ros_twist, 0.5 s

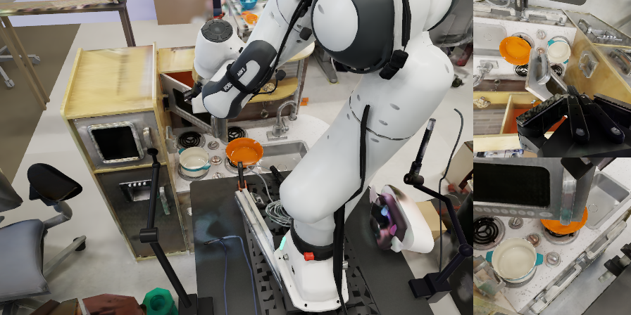R 419 254 509, 39 14 -91, -19 98 7, 1. Camera -404 236 1169, 67 -7 -74, -10 -99 0

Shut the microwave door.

twist: {linear: {x: 0.007, y: -0.001, z: -0.067}, angular: {x: 0.00, y: 0.00, z: 0.00}}
gripper: {position: 0.002}
